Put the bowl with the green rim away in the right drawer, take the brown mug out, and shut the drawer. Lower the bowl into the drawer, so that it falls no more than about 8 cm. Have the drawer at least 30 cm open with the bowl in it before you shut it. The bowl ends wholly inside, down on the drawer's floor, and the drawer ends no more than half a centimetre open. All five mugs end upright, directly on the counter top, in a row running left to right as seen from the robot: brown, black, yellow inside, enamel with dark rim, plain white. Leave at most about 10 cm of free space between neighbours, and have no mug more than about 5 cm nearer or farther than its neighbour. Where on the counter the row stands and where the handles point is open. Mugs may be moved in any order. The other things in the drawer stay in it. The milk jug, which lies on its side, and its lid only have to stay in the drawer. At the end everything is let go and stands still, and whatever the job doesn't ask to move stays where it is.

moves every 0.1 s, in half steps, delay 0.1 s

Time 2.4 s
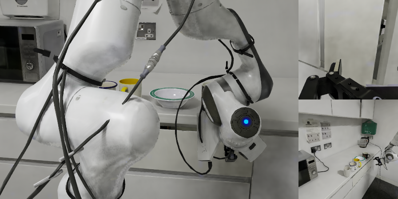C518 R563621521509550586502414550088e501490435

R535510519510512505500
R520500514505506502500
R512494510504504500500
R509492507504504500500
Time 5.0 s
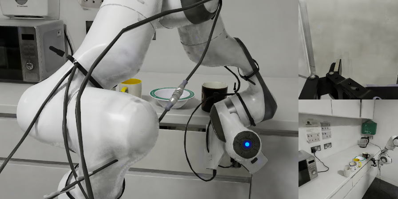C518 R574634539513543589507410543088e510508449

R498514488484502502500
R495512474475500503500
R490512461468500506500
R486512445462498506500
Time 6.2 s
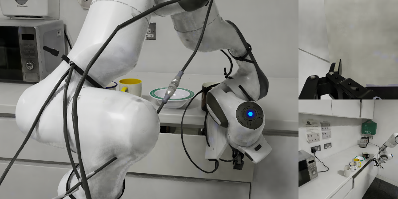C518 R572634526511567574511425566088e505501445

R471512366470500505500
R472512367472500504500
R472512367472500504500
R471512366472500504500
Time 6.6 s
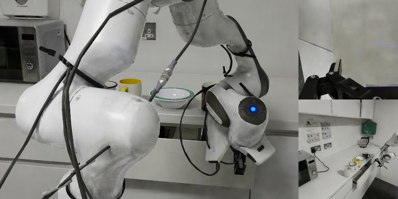C518 R571634514510572568512431571088e504496441

R471512366471500502500
R473512365471500502500
R471512364474500503500
R471512364474500503500
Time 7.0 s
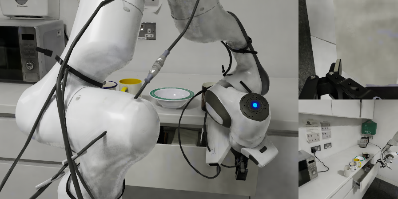C518 R569633501509578562513437577088e502491436

R471512364474500503500
R472512363474500503500
R472512363474500503500
R471512364474500503500
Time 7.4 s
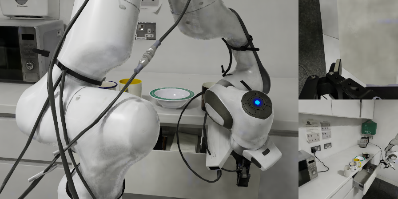C518 R567633489508582557513442581088e501487432

R472512363474500503500
R472512363474500503500
R471512364474500503500
R471510364474502503500
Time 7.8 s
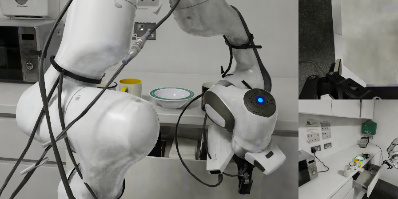C518 R565633477507585552514448584088e499484427

R471510364474502503500
R471510364474500503500
R471510364475500503500
R471510364475500503500
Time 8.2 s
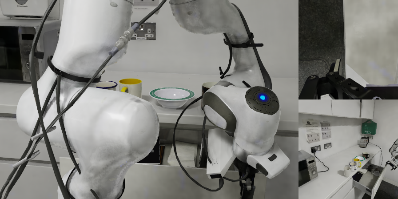C518 R563632466507588546514453587088e498481422

R471510366475502503500
R471510366475502503500
R471510366474502503500
R473510371475500503500
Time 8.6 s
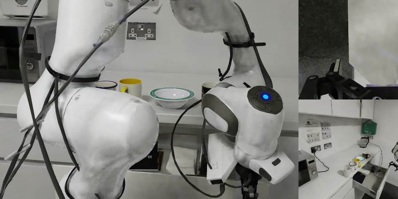C518 R561632454506591541515459590088e497478417

R473512376475500503500
R476512389477502502500
R476512400479502501500
R479514420484502502500
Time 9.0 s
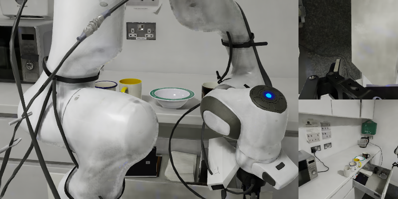C518 R559631443505593536515464592088e496477412

R483514438485500501500
R486484456485500501500
R489454470487498500500
R490436478489500500500
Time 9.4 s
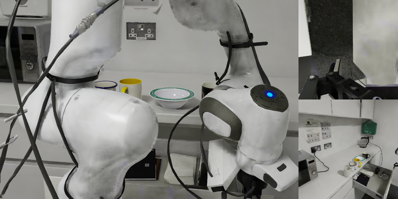C518 R559631438504595532515468593088e495475409

R488420492
R484432502
R482450503505502496500
R482470498506502498500
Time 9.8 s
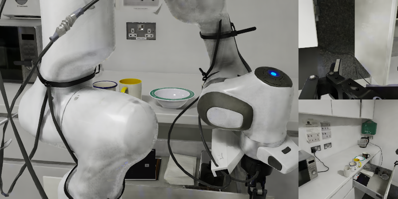C518 R560623437503596527515473595088e490473401

R485484495
R489490493
R491490493
R492490496
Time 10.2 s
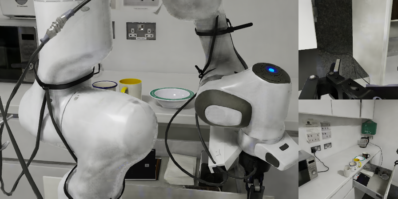C518 R558621437504596528516472594088e488472396

R494490500
R494494502
R497498503
hold
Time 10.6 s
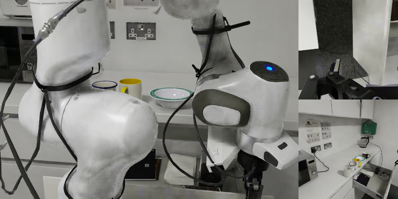C518 R557620437504595530516470594088e486471394

hold
R503504501
R503504501
R504504499
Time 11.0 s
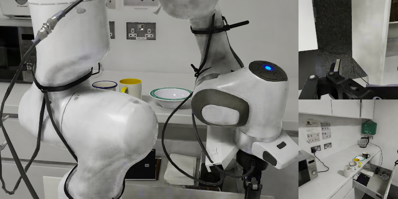C518 R557620437504595530516470594088e486471393

R504504499
R504504499
R504504499
R504504499
R490500512489478498495
R477498525480454497495
R458494543469428497488
R443492553463412497492
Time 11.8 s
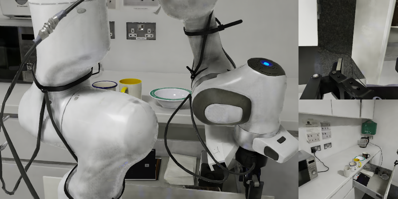C518 R555620440502598522497478598081e486471394

R437488555459402498486
R441484554458400496493
R446482550456398495488
R449484547455398493494
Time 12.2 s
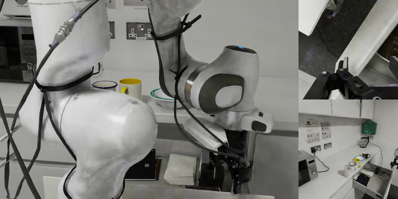C518 R546620449498600503453496588067e484471397

R451490546452396492488
R452494548452396490494
R456502548452394490490
R460508547449392489495
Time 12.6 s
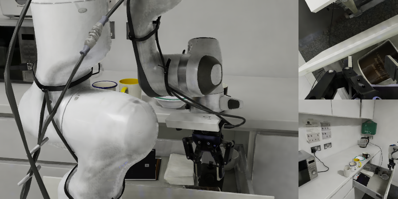C518 R536618458510598481412518545054e482472402

R464514546448392487490
R466516547448390485494
R471522547449392483492
R473524548451392482500
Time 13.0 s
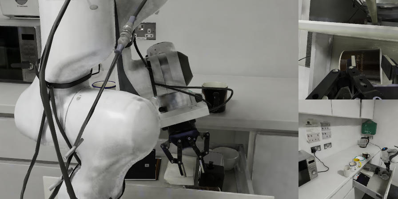C518 R529620465529591471404529494044e481473409

R475530548452392480494
R475534548453392477500
R477540547454392474495
R478544549455392472500
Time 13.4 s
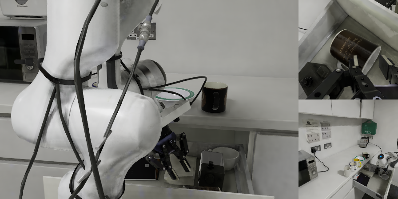C518 R522626472557580478432531434038e480477421

R481548547459396470500
R483550547464400471500
R489544540471420474500
R495536534479438478500
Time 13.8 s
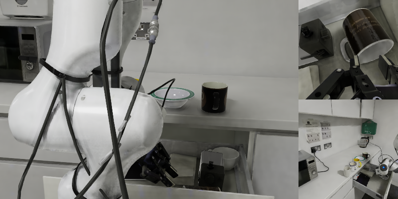C518 R518633477571570497473523407036e479480430

R501518525487462483500
R506504521494480489500
R509494518499490492500
R510490515502494493500
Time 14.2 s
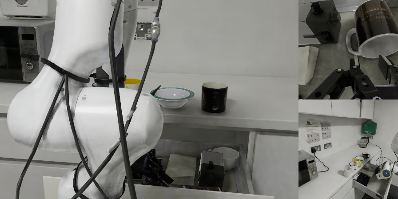C518 R516638479574566506493517402036e478484436

R511490513502496493500
R511490511500498494500
R507492508
R504496505
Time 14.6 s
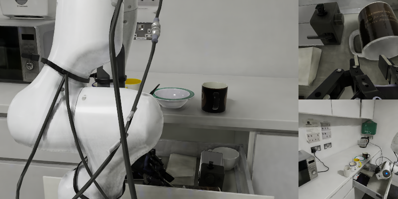C518 R517637481576565508495517402036e478484436

hold
hold
R503502497
hold
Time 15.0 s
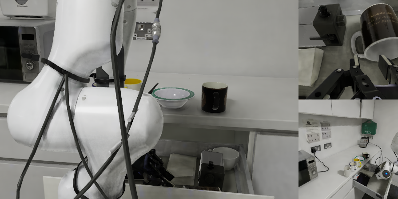C518 R517636481576564508496517402036e478484436

hold
hold
hold
hold
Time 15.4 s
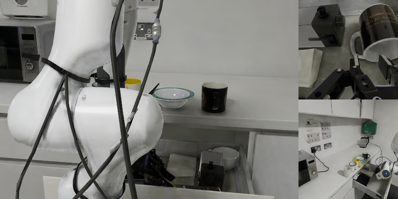C518 R518637481576564507495517402036e478484436

R519516499500492500500
R542532497501486502500
R559548499501488502500
R567560496501494504500
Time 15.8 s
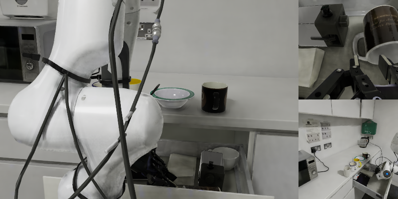C518 R521638482577563511501516401036e480485437

R554560501
R541554506504502505500
R522540507504502505500
R509526507504502505500
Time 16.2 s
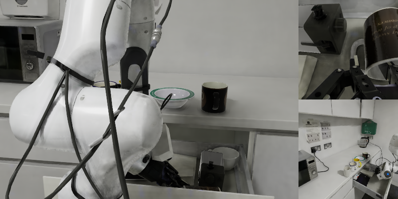C518 R530645481577563512504515401036e485490442

R503516503506502504464
R501510502506502504464
R502506499506502504466
R502506499504504505476
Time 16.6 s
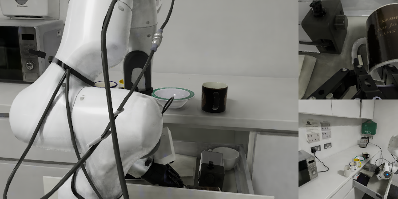C518 R531647482576563513504515401020e486492445

R504506499504504505484
R503506497504504505490
R501484497504502505490
R499462496504502505490
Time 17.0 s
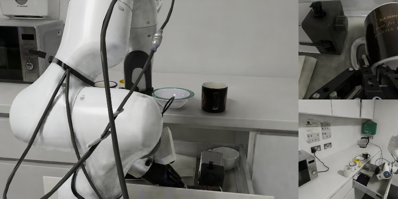C518 R531647482577563513504515401010e486492444

R499436496504502505490
R499412496
R501404491
R500404487
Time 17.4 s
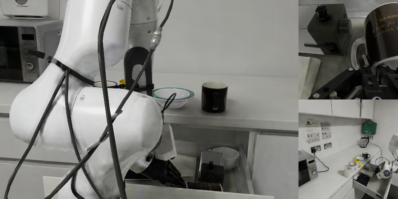C518 R531642484575564514504516401010e485489441

R500424483
R499446481
R499462481
R499472481
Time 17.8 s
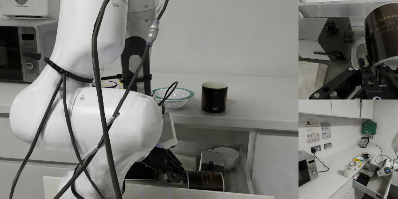C518 R531636484575564514504517402010e484484435

R500474483
R499474485
R500474489
R499478496
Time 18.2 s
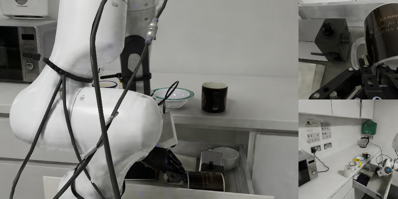C518 R531634482575565513503516401010e483483433

R497484499
R496492501
hold
R499504503
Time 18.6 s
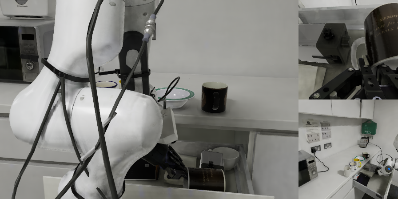C518 R531632482575565513503517402010e482481430

R501506504
R503506503
R503506503
R501506504
R501506504
R501506504
R501506504
R494476507501504504490
R485446510503506509490
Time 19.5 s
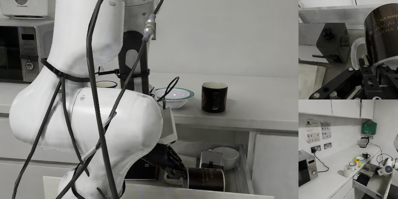C518 R531632481575565513502517401010e482480428

R472406517507508514490
R465368520511506519490
R459340517512506521490
R456326508515506522490
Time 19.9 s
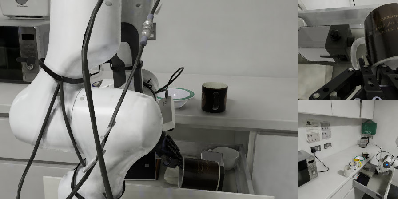C518 R527620486570571510494519402010e479476418

R454320498515508522490
R451320495515508522490
R449322494515508522490
R451324495515508522490
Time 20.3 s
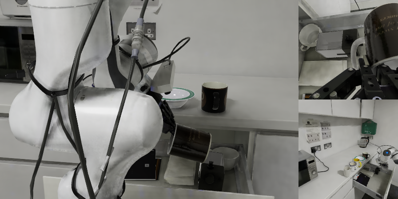C518 R521599489561578510486523404010e474471396

R452328497512508521490
R451332501513508523490
R447336518513510523490
R444340532514512525490
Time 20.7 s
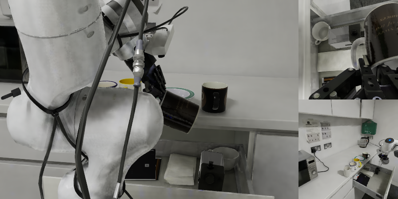C518 R511573491550586513476527407010e472472374

R433356550512512526490
R426368566512514527490
R417392586510514528490
R412410601510516528490
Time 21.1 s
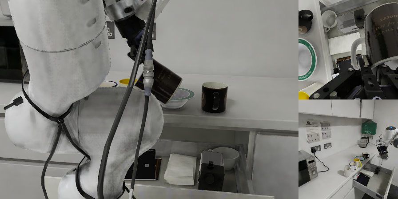C518 R501555497538591517468530410010e473473369

R407436618508516527490
R404456632507518525490
R400476640507520523490
R396488645507522523490
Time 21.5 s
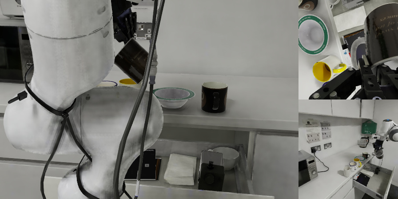C518 R486545511524595521459530414010e474471378

R395496648507522523490
R396498652508522522490
R397498654511520524490
R398498655511520524490
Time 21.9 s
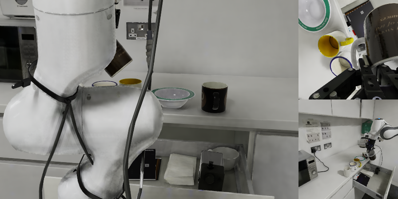C518 R469544529513596523450526418010e472470395

R398498655511520524490
R396498656512520526490
R394498657512522526490
R394498657512522526490
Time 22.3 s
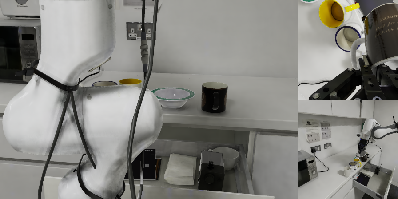C518 R451544550501596528440523423010e469474413

R394500657510522526490
R392502658510520528490
R393508659511520530490
R395512659514522531490
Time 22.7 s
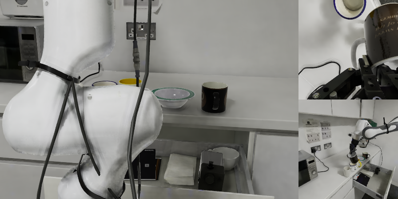C518 R434544569491594532433518428010e465481430

R398530655514524533490
R401544652513524534490
R415574634513524536490
R430600620514524537490
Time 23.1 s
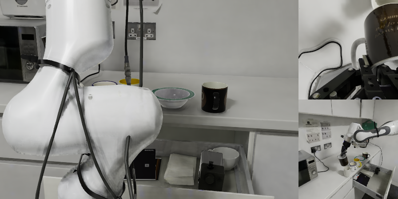C518 R419550587480590539426512434010e461492444

R458626588513524536490
R481642558513522534490
R499638532508520527490
R510628515506516521490
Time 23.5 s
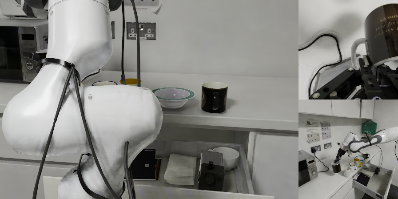C518 R412571597471584547419505441010e460501453

R513598506504512516490
R511572502504508511490
R509548501503504507490
R509534501502502506490
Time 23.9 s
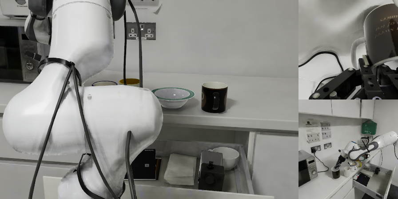C518 R412584597469582548417502444010e460505456

R509520501502502506490
R510510503502504506490
R509512501501504504522
R509512501500502504522
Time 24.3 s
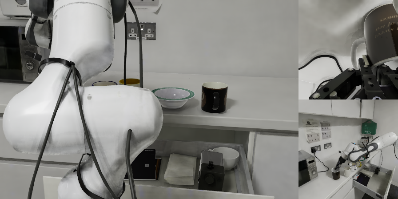C518 R412587597469581549417502444010e461506457

R509512501500502504522
R508514499500502504513
R511514500500502504505
R510516498
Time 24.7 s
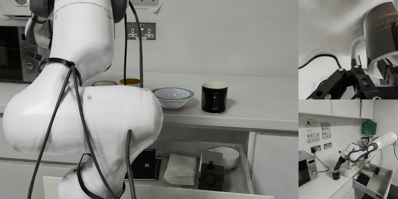C518 R412586598468581549417501445032e461506457

R508516499
R504512499
R499506498
hold
